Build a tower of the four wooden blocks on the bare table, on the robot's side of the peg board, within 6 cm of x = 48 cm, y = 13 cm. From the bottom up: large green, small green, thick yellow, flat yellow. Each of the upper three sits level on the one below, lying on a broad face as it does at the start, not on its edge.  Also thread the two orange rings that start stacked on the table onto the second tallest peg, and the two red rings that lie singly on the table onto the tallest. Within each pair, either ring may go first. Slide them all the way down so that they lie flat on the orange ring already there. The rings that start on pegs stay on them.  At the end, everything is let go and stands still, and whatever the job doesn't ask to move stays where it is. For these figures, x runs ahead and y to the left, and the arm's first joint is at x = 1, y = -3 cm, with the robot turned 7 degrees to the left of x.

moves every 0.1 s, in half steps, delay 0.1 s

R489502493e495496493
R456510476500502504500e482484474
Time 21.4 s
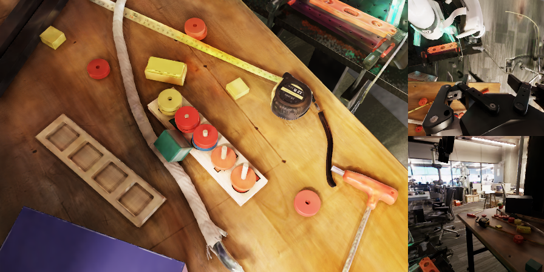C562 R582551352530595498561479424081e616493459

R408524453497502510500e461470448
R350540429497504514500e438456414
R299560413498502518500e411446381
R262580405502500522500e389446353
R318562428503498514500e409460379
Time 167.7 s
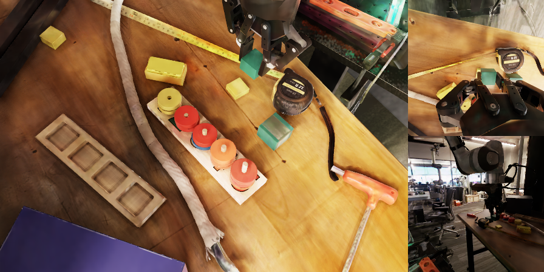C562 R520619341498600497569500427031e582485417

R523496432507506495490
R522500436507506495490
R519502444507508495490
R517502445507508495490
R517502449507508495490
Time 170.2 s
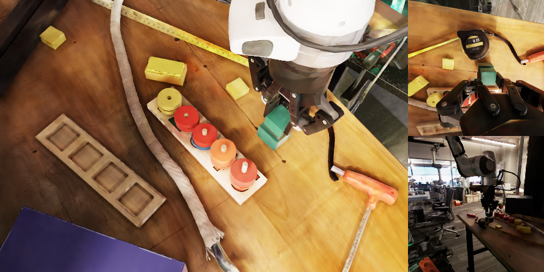C562 R528622319500600500566500425031e576489404

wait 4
R500502500
hold
R500506500
R500510500
R500512500
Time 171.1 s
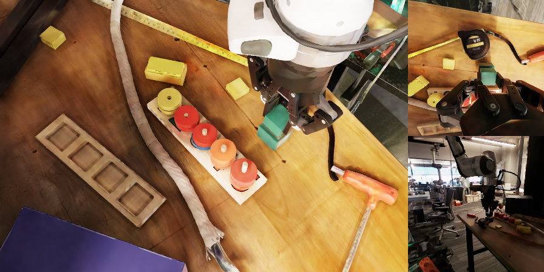C562 R527622319500600501566501425031e576489404

R498510498
R498508498
R498506496
R496506496
R496506496
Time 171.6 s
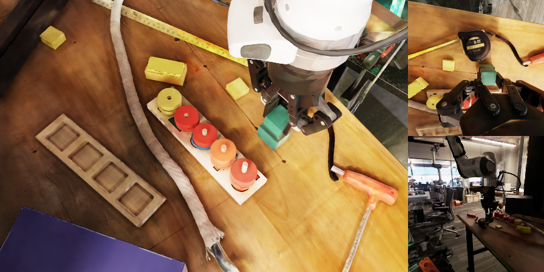C562 R528623320500600502566501425031e575489403

R496506496
R496506496
R497504494
R497504494
R497504494
R497504494
R498502496
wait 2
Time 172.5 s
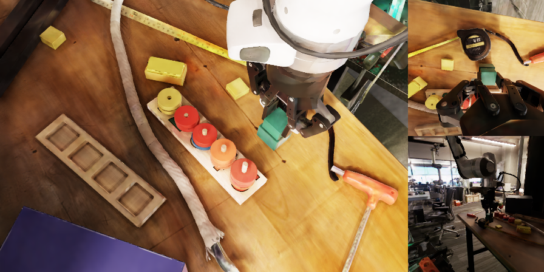C562 R527624319500600501566501425031e575490403

hold
hold
R500502502500500500521
R500502502500500500521
R500502502500500500521
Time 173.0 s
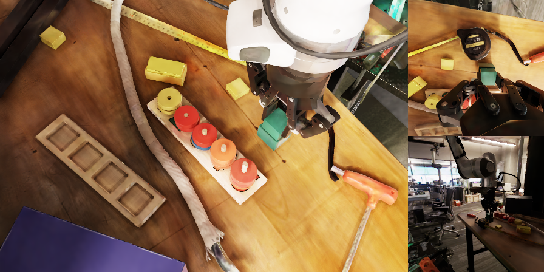C562 R527624319500600500566500425034e575490403

R500500502500500500514
R500500502500500500506
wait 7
R500474502500496500500
R500448502500492500500
R483438510500476500500
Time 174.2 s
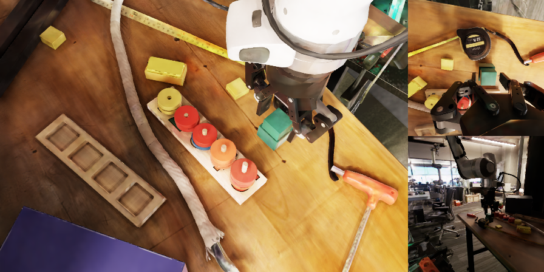C562 R527624319500600500566500425052e575489403

R470434521502460498500
R446448537502452496500
R429466546504452496500
R440482540505460494500
R438492538505460494500
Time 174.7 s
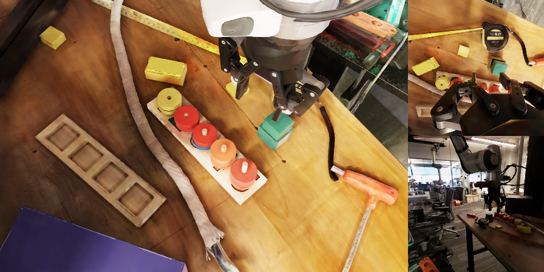C562 R518616323497600499581502441052e576488407

R438494534503456494500
R449496525503462492500
R441498527503460492500
R435502526503456492500
R446502519503462492500
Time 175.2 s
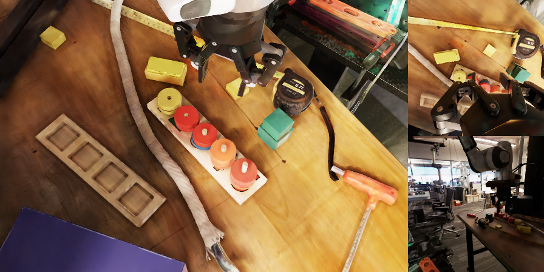C562 R506616331496600500593503462052e574488409

R440502520503460492500
R435502524503458492500
R446502517501464490500
R440502520501462490500
R434504522501456490500
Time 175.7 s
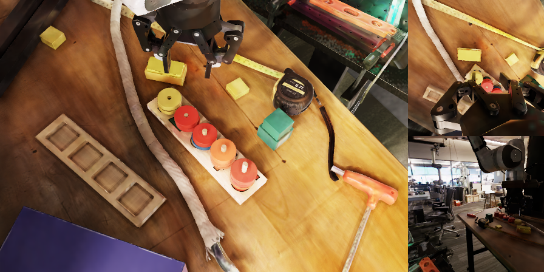C562 R493617338496600500599504485052e569489408

R444502515501462492500
R438502518501460492500
R434504522501458492500
R444502515501464490500
R438502520501462490500
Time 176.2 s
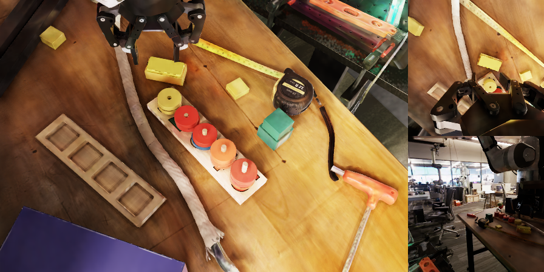C562 R481618345496600501599504510052e564492407

R432504520499456490500
R443502513499462492500
R436504516499462492500
R432504520499458490500
R443502513499464490500
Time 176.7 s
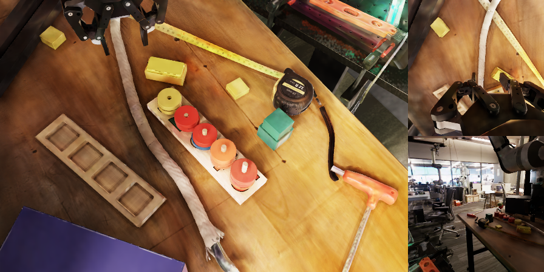C562 R469619351496600501594503533052e558494407

R434504516499460490500
R430504517499456492500
R441504510497462492500
R434504516497460492500
R430504517499458492500
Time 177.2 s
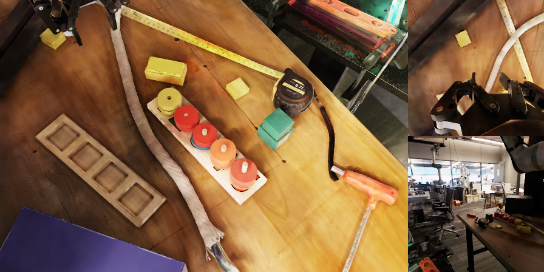C562 R456619358496600501584502554052e551498407

R441504510499464492500
R443504509497464492500
R449504505497466492500
R454504502497468490500
R460502500497472492500
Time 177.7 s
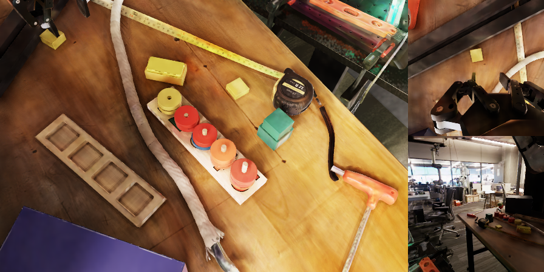C562 R445620364496600501571502570052e545502408

R468502495497478492500
R475500492497482492500
R481500490499484492500
R483498490499484492500
R485500491499484492500
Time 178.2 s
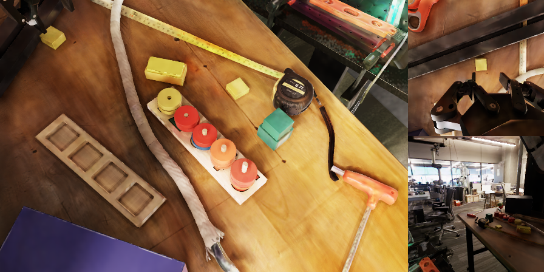C562 R439621366497600501563501578052e541505408

R485500493499484492500
R484500494499486494500
R489500493499488494500
R493498491499492494500
R499498488499494494500
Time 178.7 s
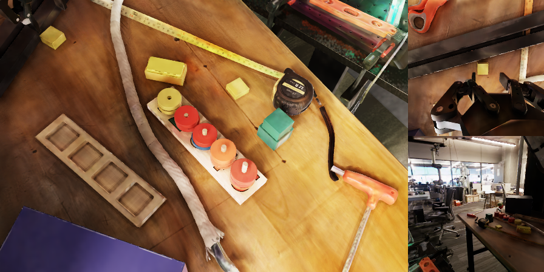C562 R436621367497600501558501581052e539507408

R501498488499494492500
R503498486499494492500
R501496488499494494500
R499498490498496496500
R499500492
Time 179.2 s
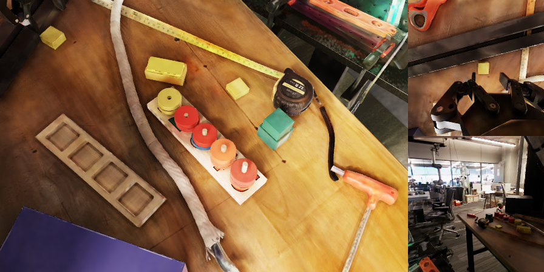C562 R436621366499600501557500582052e538507408

R500500496
hold
hold
hold
hold
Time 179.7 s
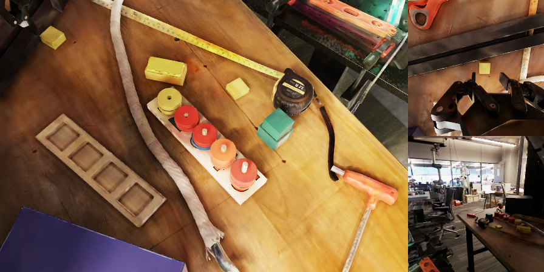C562 R436621366500600501556499583052e537508408

R500518500
R500532500
R498540500
R496542500
R492536497
R488530495
R488524495
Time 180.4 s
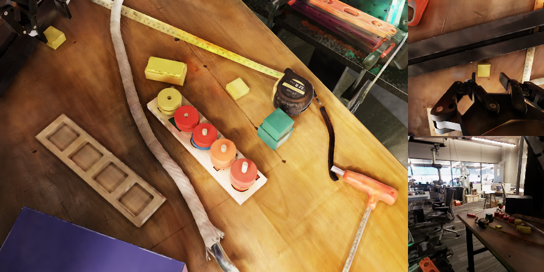C562 R437627367502600502556497583052e535510407

R488522495495500506500
R488520495495500506500
R488516495495500506500
R490514495
R491512493
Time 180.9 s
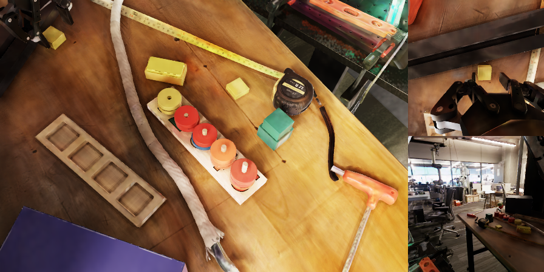C562 R437631367502600502556497583052e534512407

R491510493
R491508493
R491508493
R491506493
R491506493
